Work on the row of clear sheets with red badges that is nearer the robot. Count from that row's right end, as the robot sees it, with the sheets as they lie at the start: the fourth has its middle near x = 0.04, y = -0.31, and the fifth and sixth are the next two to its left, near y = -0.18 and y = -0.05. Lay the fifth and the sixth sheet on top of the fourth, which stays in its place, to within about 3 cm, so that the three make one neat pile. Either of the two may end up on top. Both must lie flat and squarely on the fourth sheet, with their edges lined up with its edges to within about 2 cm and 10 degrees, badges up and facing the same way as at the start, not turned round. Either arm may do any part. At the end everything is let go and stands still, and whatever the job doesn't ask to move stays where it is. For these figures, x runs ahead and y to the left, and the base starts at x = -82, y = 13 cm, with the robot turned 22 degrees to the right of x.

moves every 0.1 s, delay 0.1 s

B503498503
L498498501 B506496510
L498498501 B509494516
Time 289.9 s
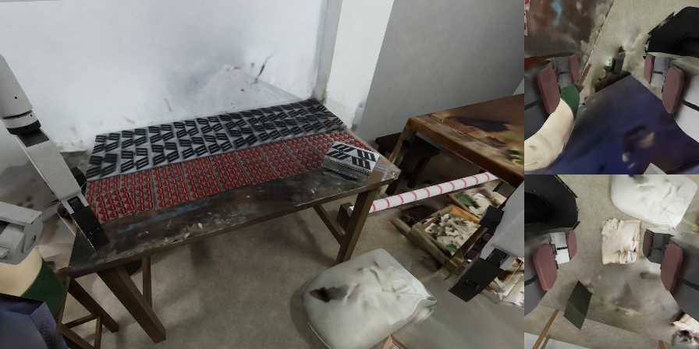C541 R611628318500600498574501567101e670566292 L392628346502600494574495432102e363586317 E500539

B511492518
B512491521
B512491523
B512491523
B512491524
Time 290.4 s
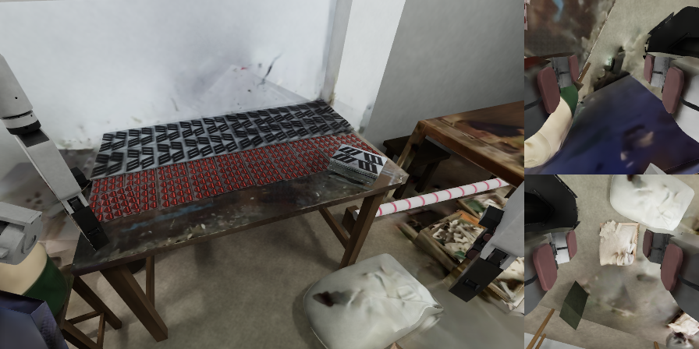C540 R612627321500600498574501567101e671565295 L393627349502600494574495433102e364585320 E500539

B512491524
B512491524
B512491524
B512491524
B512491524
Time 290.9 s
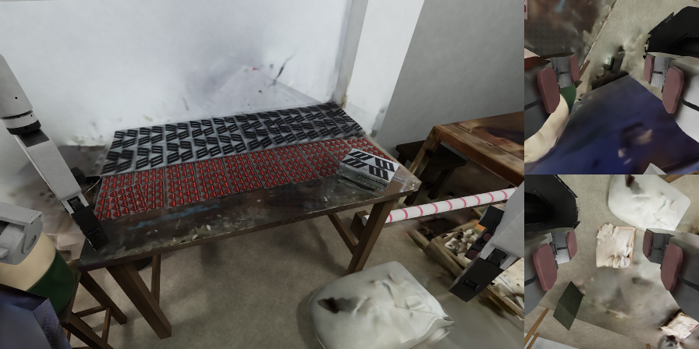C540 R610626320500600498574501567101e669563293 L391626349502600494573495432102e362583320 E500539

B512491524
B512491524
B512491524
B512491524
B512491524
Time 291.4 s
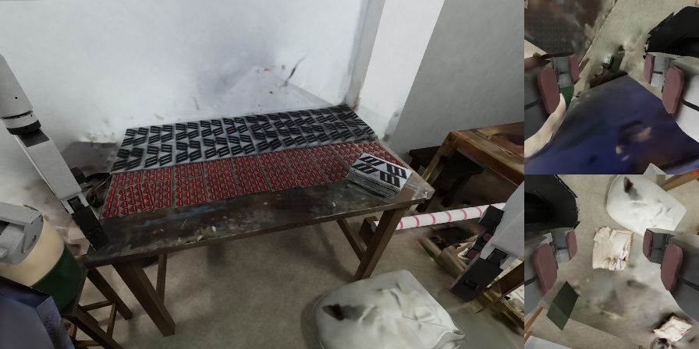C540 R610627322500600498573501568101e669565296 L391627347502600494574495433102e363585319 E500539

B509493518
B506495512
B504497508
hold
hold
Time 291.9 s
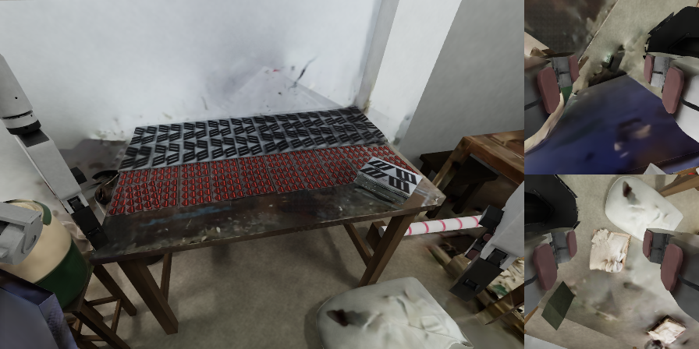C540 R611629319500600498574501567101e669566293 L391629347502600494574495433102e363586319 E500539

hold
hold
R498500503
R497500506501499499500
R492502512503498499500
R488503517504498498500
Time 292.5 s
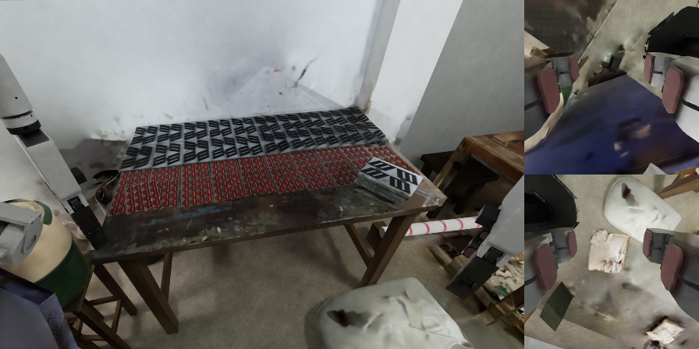C540 R610629321501600500574499568101e668566294 L391629347502600494574495432102e363586319 E500539

R485503523505497498500
R482504528506496497500e485493513
R478505534507495497500e481492516
R476505537508494496500
R473506541509494496500
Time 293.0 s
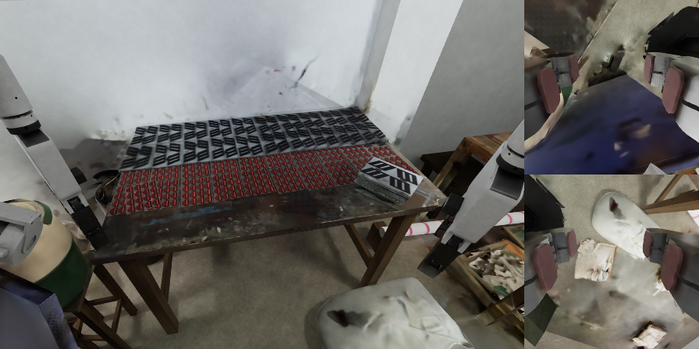C540 R601631336506599511569488572101e659565301 L391629347502600494574495432102e363586319 E500539

R471507544509494496500
R469507546509493495500
R467508549510493495500
R465508551511493495500e470495515
R465509552511492494500e470495514
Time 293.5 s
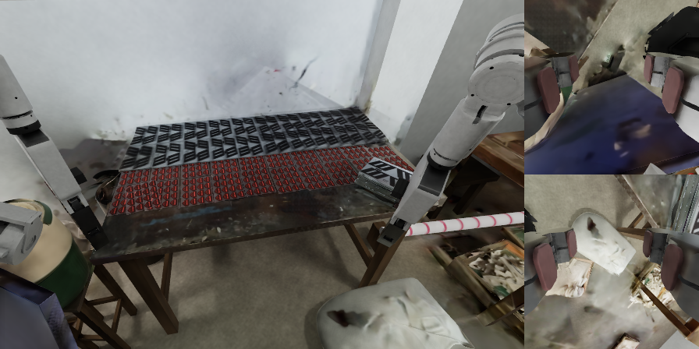C540 R586635362512595530558469575101e644565311 L391629347502600494574495432102e363586319 E500539

R465508554512492494500
R464509554512493495500
R464510554511492494500
R464510554511492494500
R464510553511493495500
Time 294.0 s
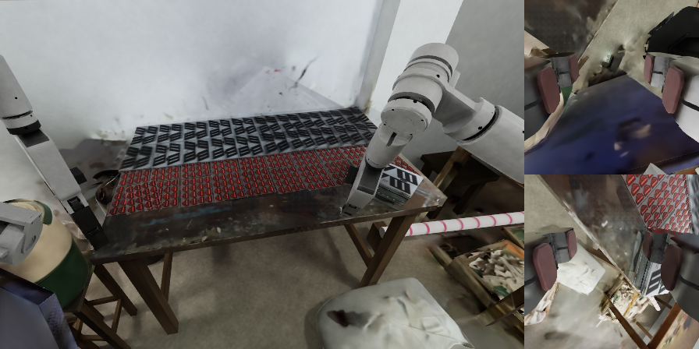C540 R568639393517584552543446573101e628566318 L391629347502600494574495432102e363586319 E500539

R465510552511493494500
R466510551511493494500
R466510549510493495500
R469510546509493495500
R471509544509494495500
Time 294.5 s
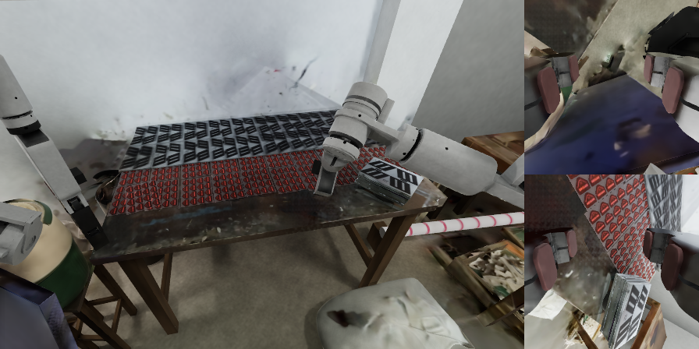C540 R552643421517569570528429564101e612571321 L391629347502600494574495432102e363586319 E500539

R473508540509494496500
R474508537508495496500
R478508533507496496500
R479508529506496497500
R484506524505496498500
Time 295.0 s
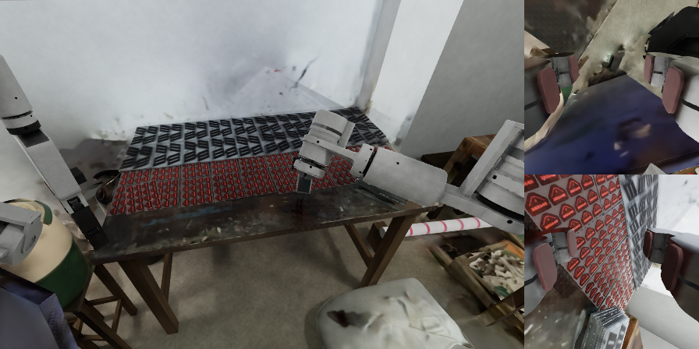C540 R539646443515556581516418554101e599576321 L391629347502600494574495433102e363586318 E500539

R487505519504497498500
R492503513503498498500
R494502508
R497501504
hold
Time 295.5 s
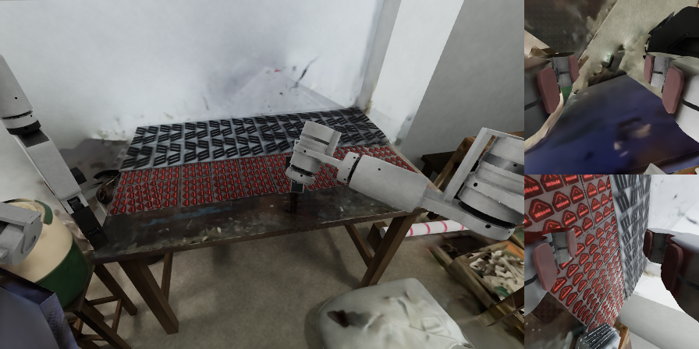C540 R534648451513552585511414550101e593579320 L391629347502600494574495433102e363586318 E500539

hold
hold
R496503504
R491506509
R485510514
R481514517
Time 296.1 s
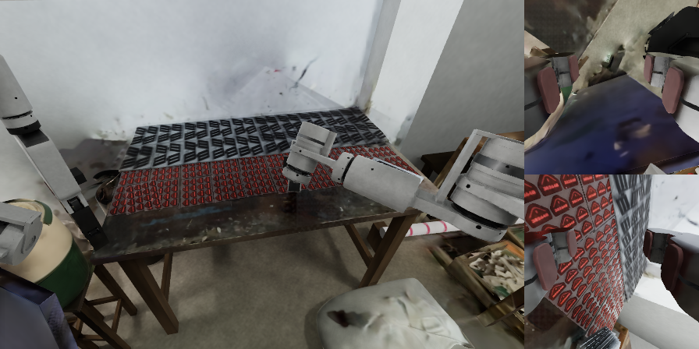C540 R532650454513551585511414550101e588579319 L391629347502600494574495432102e363586318 E500539

R484515513
R488515510
R493514503
R498512496e502511498
R502510493e511514500
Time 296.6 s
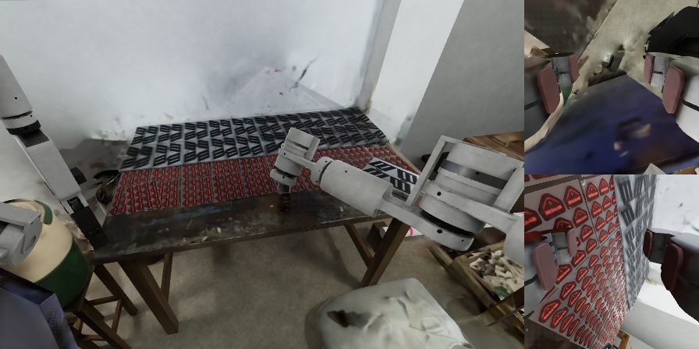C540 R525657459513551585510414550101e575581316 L391629347502600494574495433102e363586318 E500539

R502510490
R505506485
R505503480
R508502471
R510502463
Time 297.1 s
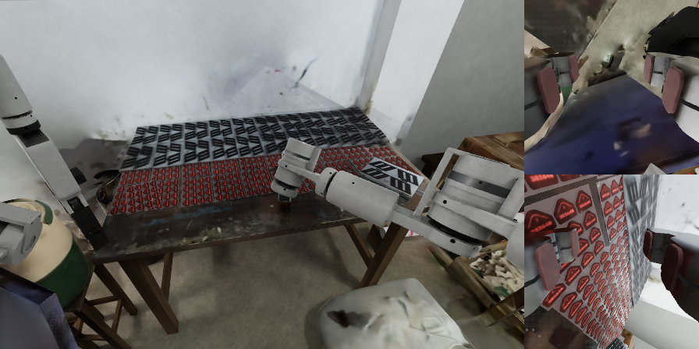C540 R526659451512551585511414550101e582586316 L391629347502600494574495433102e363586318 E500539

R512502455
R513501451
R513501448
R513502447
R512501449
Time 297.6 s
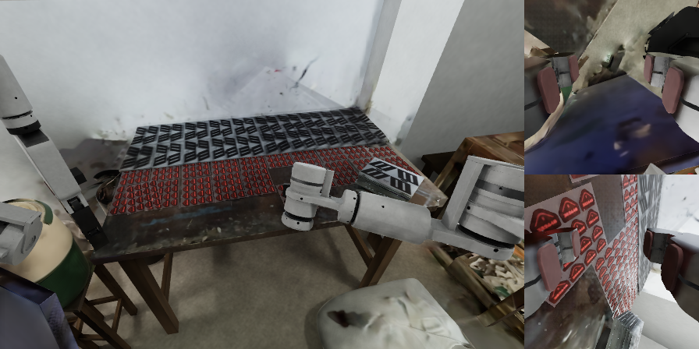C540 R532660426513551585511414550101e598590317 L391629347502600494574495432102e363586319 E500539

R511501451
R510501458
R509501463
R506501474
R503501483
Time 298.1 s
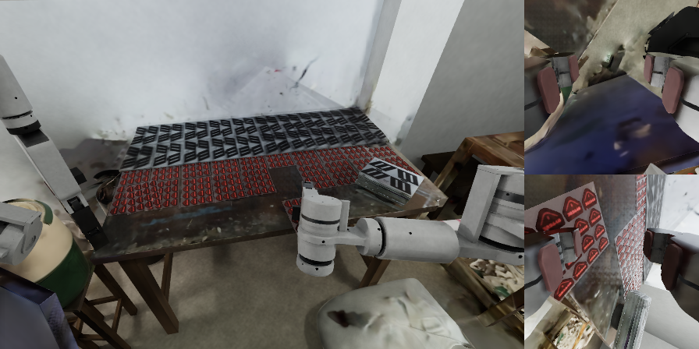C540 R536660403512551585511414550100e604592316 L391629347502600494574495432102e363586319 E500539

R502500492
R501500498
hold
hold
R500495500501499500500
R499489499503499500500
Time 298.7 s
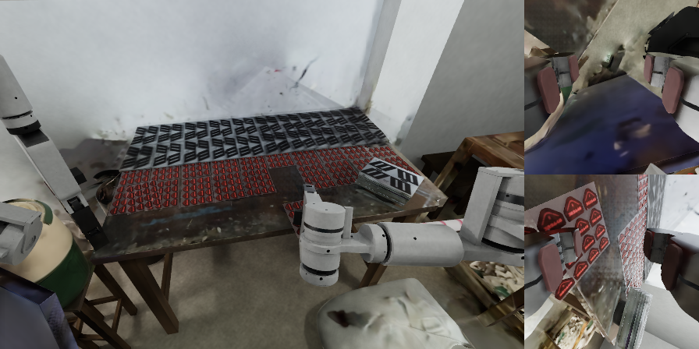C540 R537660400512551585511414550100e605593316 L391629347502600494574495433102e363586319 E500539

R499484499505500499500
R499484499506500499500
R497488497511497499500
R497493495515495499500e498507498
R497498489517492498490e501509496
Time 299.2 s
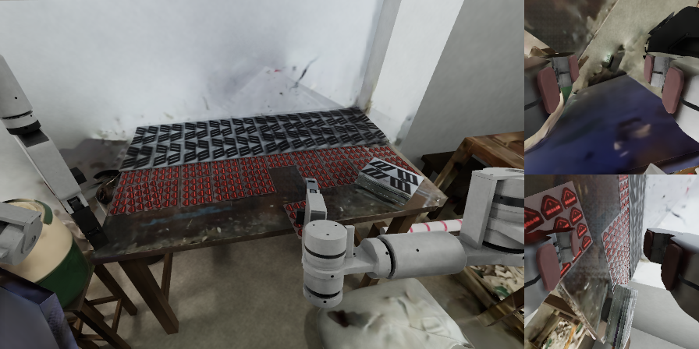C540 R538653400511538592508407537101e605594316 L391629347502600494574495433102e363586319 E500539

R498499487518490498490
R505504475513490499500
R511506465509492499500
R517506455507493500493
R520508447506492500495e505512494
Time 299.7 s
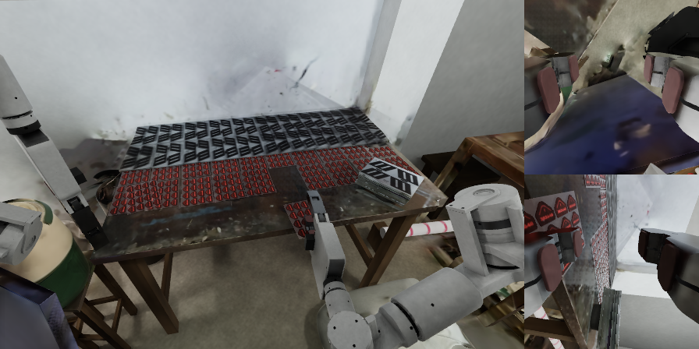C540 R539653388497513599503401513086e607601313 L391629347502600494574495433102e363586319 E500539

R517510456504492500500e502508496
R510510467504492499500
R505517483503493500486
R502526494502493500486
R502531500502494500491
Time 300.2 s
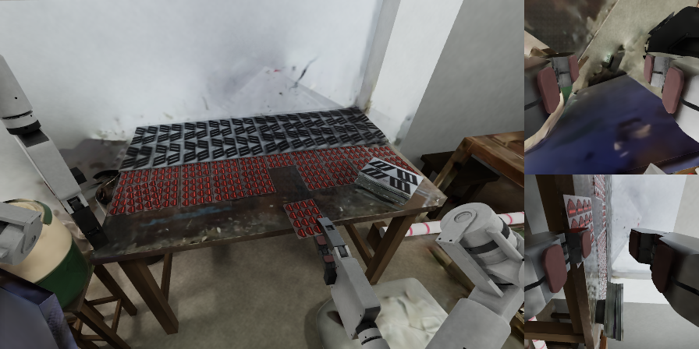C540 R545659371483505598503400506068e611607310 L391629347502600494574495432102e363586319 E500539

R502537500502494500486e502513493
R502530500501495500496e499511494
R500522499501497499493
R500511500500499500506
R501504500
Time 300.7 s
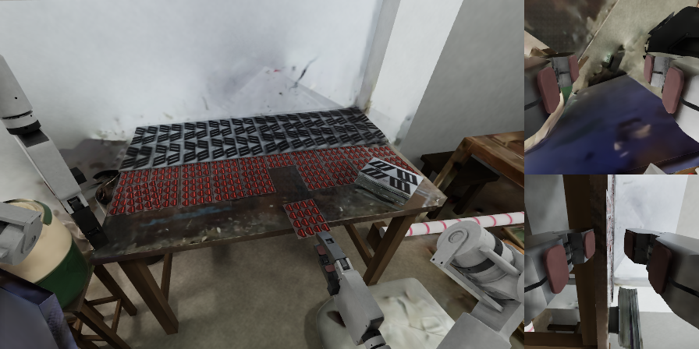C540 R546674371475503597502400504051e613612307 L391629347502600494574495432102e363586319 E500539

hold
hold
hold
hold
hold
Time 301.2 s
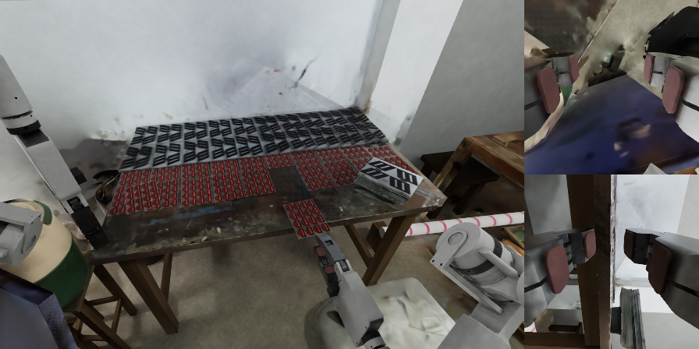C540 R546674371475503597502400504050e613612307 L391629347502600494574495432102e363586319 E500539

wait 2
R498500506
R496499512
R495498521501499499491
R494498527501499500491
R495497524500500500494
R496497519500500500492
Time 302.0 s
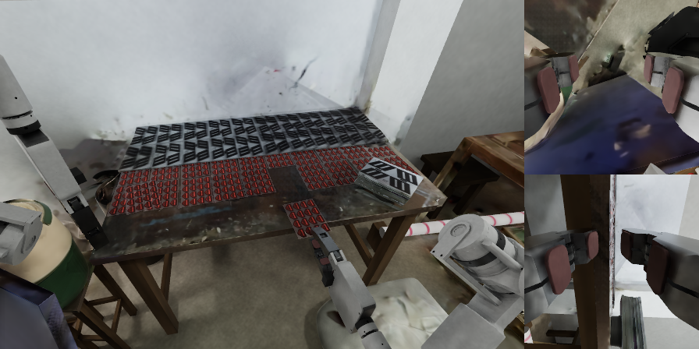C540 R543674379473503596502400504037e613609309 L391629347502600494574495432102e363586319 E500539

R498498510500499500488
R500499503500500500491
hold
R500499500500500500495
R500499500500500500495
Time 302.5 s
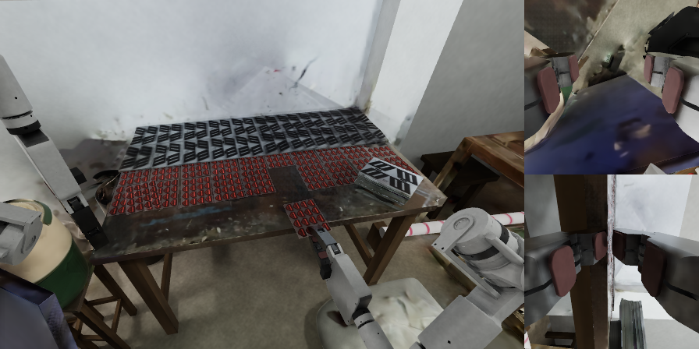C540 R542674383473503596502400504019e613606310 L391629347502600494574495432102e363586319 E500539

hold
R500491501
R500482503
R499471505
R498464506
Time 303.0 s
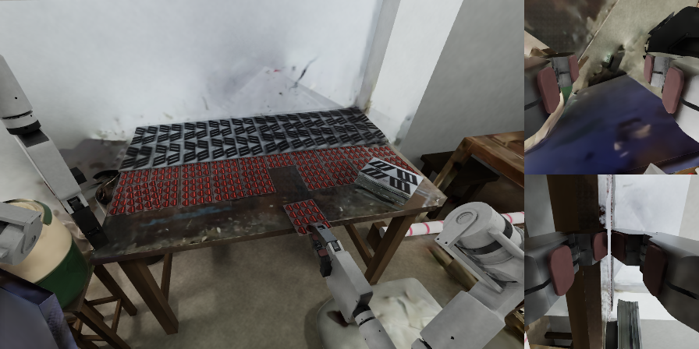C540 R542669383473504596502400504016e614603312 L391629347502600494574495432102e363586319 E500539

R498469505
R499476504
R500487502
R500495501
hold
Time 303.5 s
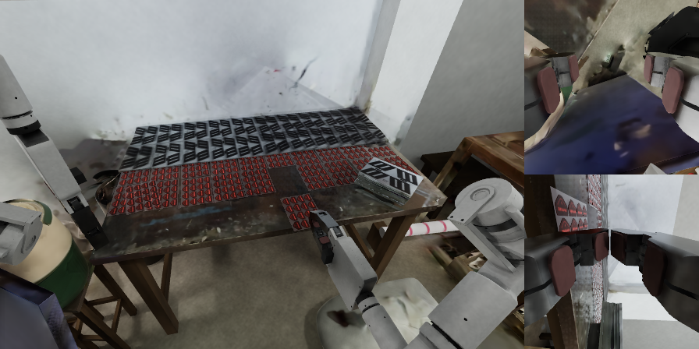C540 R541657386473503596502400504016e615594315 L391629347502600494574495432102e363586319 E500539

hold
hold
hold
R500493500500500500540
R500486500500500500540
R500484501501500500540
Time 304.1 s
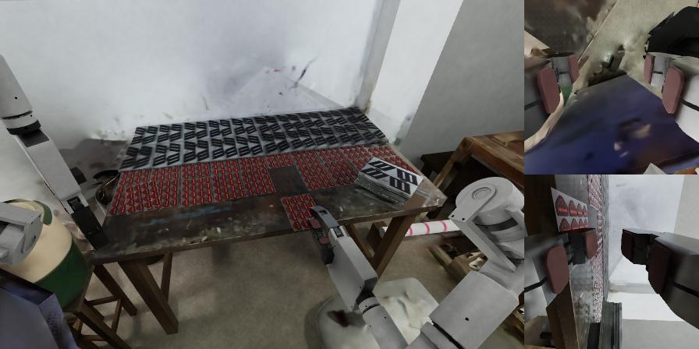C540 R541655385473504596502400504056e615592316 L391629347502600494574495432102e363586319 E500539

R500484500501500500540
R499491506497502500529e493482506
R498498512494504499511e490479507
R493499522489508499500
R493501530485511499500
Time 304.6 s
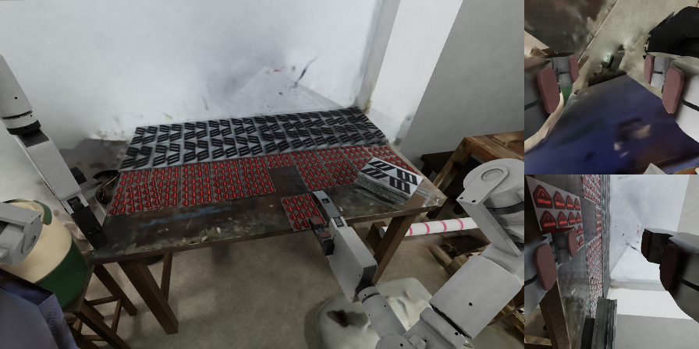C540 R543654391481514597501401514101e613583319 L391629347502600494574495432102e363586319 E500539

R491499536483513499500
R491500539481515499500e483463506
R490499538483515500500e480469504
R490499535484513500500
R493503525488509500500
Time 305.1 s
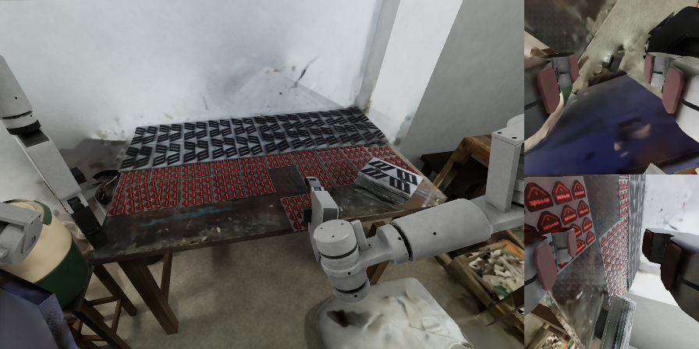C540 R539655407503542591505410542101e607569321 L391629347502600494574495433102e363586319 E500539

R495503518492507500500
R498506507496504500500
R500509499
R501510493
R502509491
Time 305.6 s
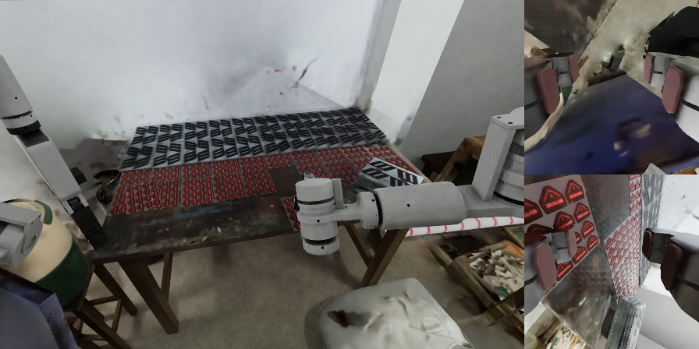C540 R538658413510551585510414551101e602568322 L391629347502600494574495433102e363586319 E500539

R505507482
R507505474
R506503474
R506502476
R503502487
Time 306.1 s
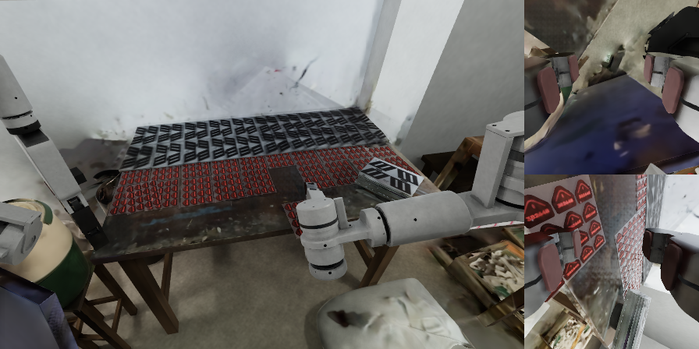C540 R539660402510551586510414550099e602569321 L391629347502600494574495433102e363586319 E500539

R500501496
hold
hold
R500495500501500500500
R500489500503500500500
R500485499505500499500
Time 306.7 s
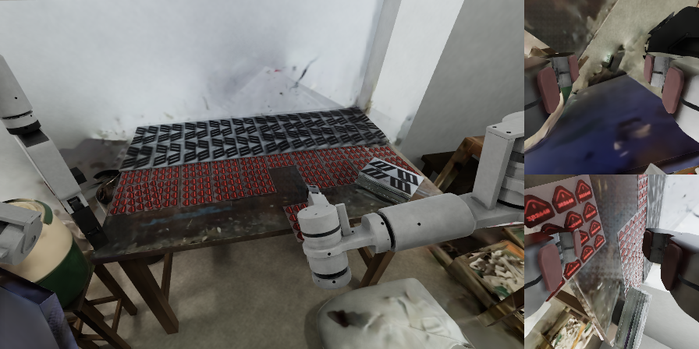C540 R540660400510550586510414550100e602570321 L391629347502600494574495433102e363586319 E500539

R499484499506499499500
R497488497511497499500
R497493494515495499500
R496500488516492499490
R498500486517491499490
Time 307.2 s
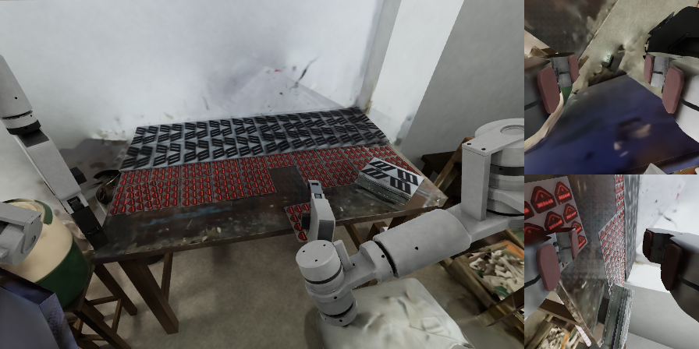C540 R540653399507532595506405531092e598574321 L391629347502600494574495433102e363586319 E500539

R503504473513491499500
R506506461509492499500
R511508449507493500494e500536491
R512509440506493500494e499542487
R511513449504493500500
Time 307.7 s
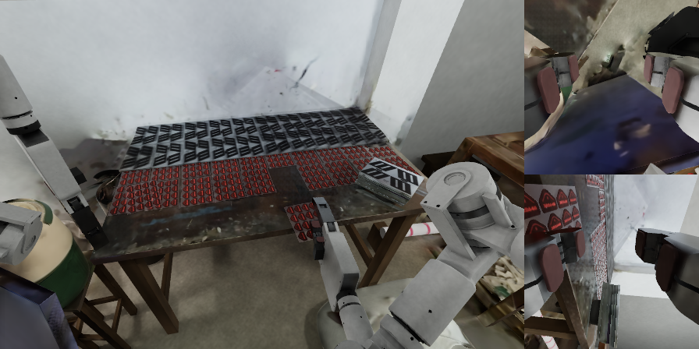C540 R545653377492509599502400509085e595591317 L391629347502600494574495433102e363586319 E500539

R507513462503493501500
R503518480502494500487
R500526493502493500487
R501531500502494500490e518522491
R502537500502494499486e519525488
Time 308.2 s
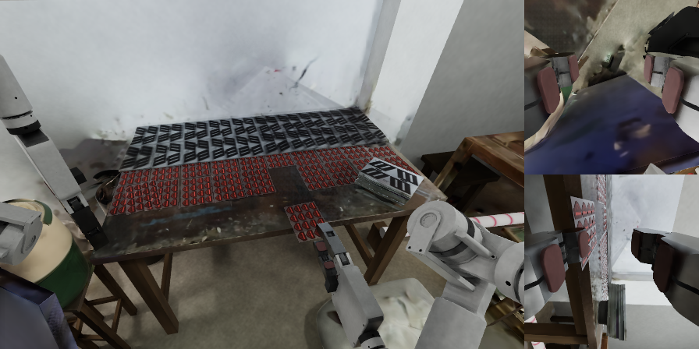C540 R544664367479504598503400505048e596604312 L391629347502600494574495433102e363586319 E500539

R503531499501496500496
R503524499500497500492
R501512500500499500509
R501503500
hold
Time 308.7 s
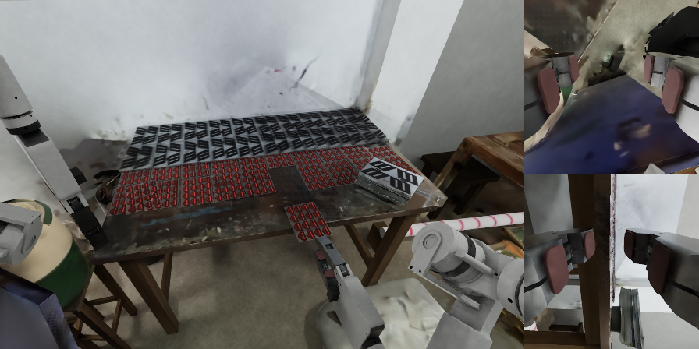C540 R545674367475503597502400504051e601610309 L391629347502600494574495433102e363586319 E500539

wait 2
R498500506
R496500513
R495500521500500500491
R494498528501500500491
R495497524501500500494e509492504
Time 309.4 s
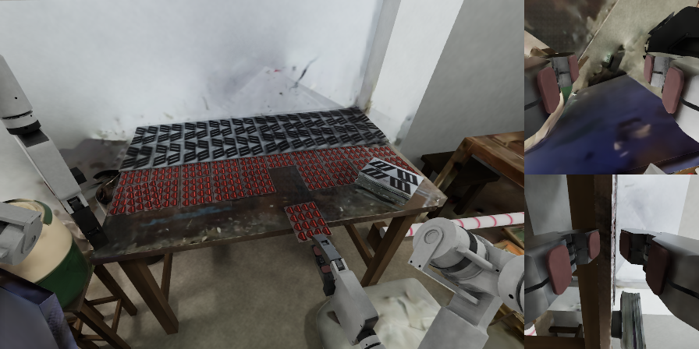C540 R543675373475503597502400504040e601608310 L391629347502600494574495433102e363586319 E500539

R497497518500500500491e510494503
R500498510500501500490
R500498503500500500489
R500499500500500500494
hold
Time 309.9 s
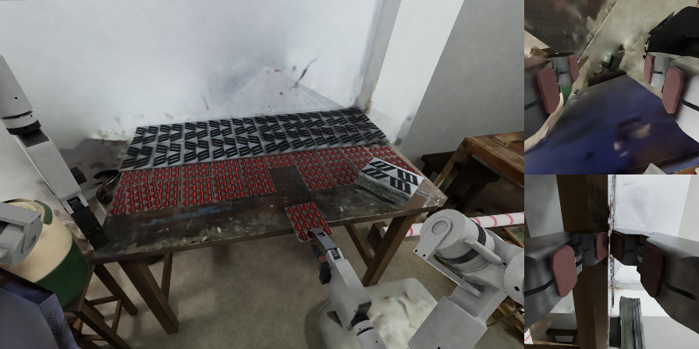C540 R542674380475503597502400504018e604606311 L391629347502600494574495433102e363586319 E500539

hold
hold
Re506501499
Re506501499
hold
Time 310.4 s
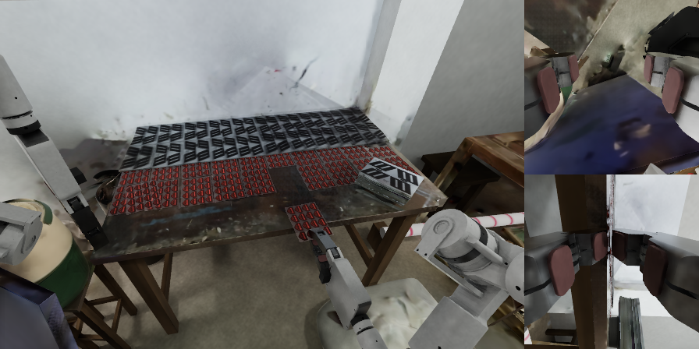C540 R542673380475502597502400503017e604606311 L391629347502600494574495433102e363586319 E500539

hold
hold
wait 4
R500495501
R500489502
R499481504
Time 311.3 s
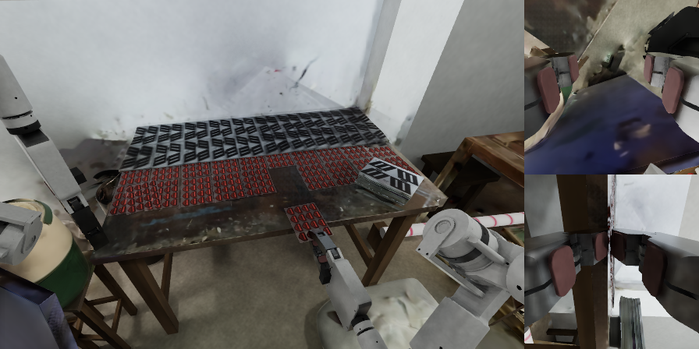C540 R542673380475503597502400504017e605605311 L391629347502600494574495433102e363586319 E500539

R499474505
R499472505
R499472505
R499478504
R500484503
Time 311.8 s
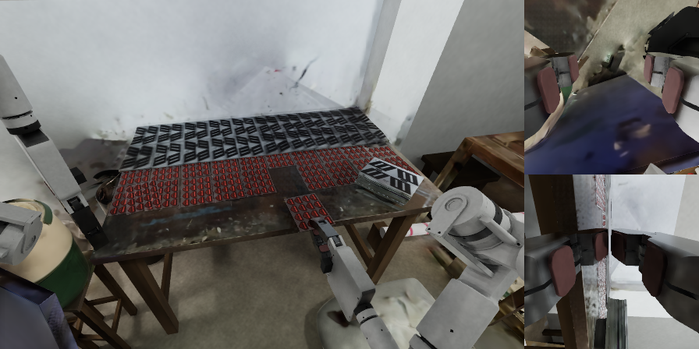C540 R541660382475503597502400504017e606596316 L391629347502600494574495433102e363586319 E500539

R500492501
R500497501
hold
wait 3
R502499507499500500500
R503499513498500500500
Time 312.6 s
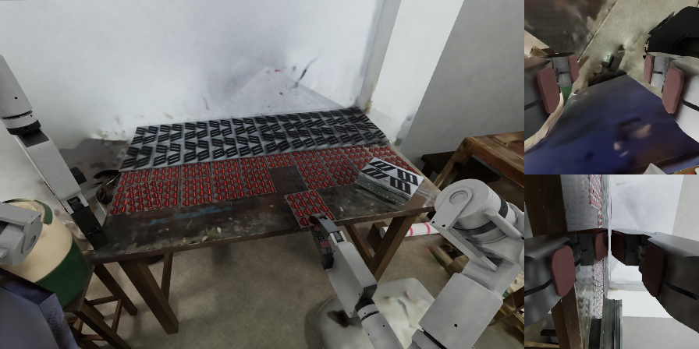C540 R542658383475503597502400504017e607592317 L391629347502600494574495433102e363586319 E500539

R507498527496500499500
R511498537494501498500
R515494548493501498500
R515494554492501498500e518443507
R519492561492502497500e516441503
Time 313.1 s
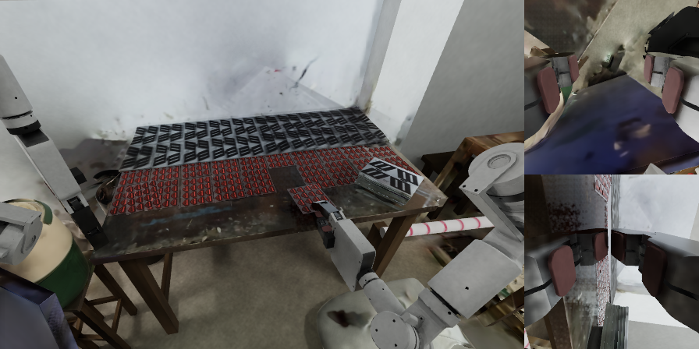C540 R546659400475515596499401516017e615576320 L391629347502600494574495432102e363586319 E500539

R518492562491501497500
R518491561492501498500
R518491559492502498500
R516493552493502498500
R513492546494501498500
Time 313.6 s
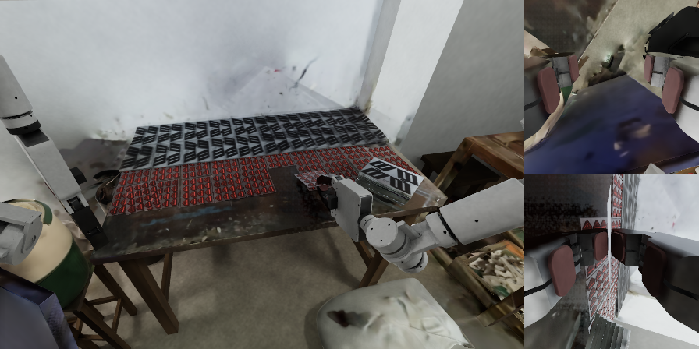C540 R555658429478533592496406533017e621551319 L391629347502600494574495432102e363586319 E500539

R509495532496500499500
R506494522498501499500e502493498
R503498510
R500499503
hold
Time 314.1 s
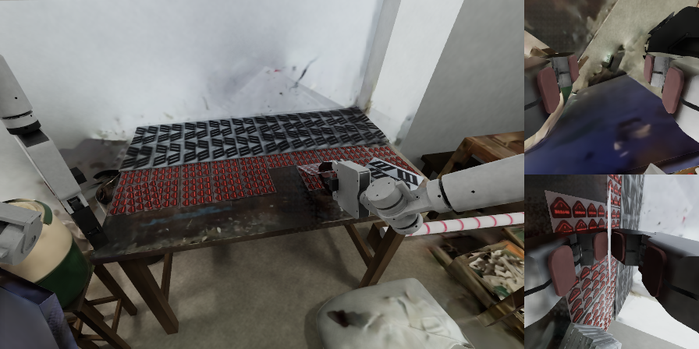C540 R559656442480539590494408538017e621545318 L391629347502600494574495432102e363586319 E500539

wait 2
R500501501
R500503502499499500500
R500505502497499500500
R501505503497500499500
R501502502497500499505
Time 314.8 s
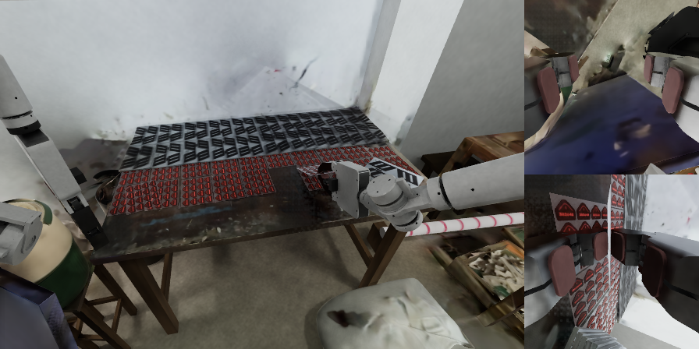C540 R559658442479541589494409541017e621544318 L391629347502600494574495432102e363586319 E500539

R500502500496500499505
R501501499495500499515
R501500499495500499513
R501499499495500498519
R500499499495500498514
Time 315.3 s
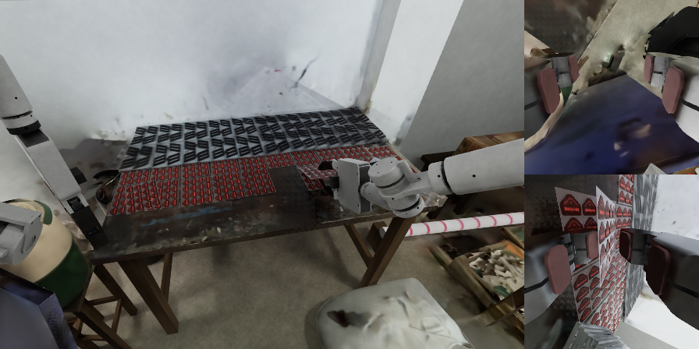C540 R560660442481549585493413549041e618538317 L391629347502600494574495432102e363586319 E500539

R500496500495500498522
R500495500495500498516
R500493501495500499524
R500493501495500499518
R501493502496500499517
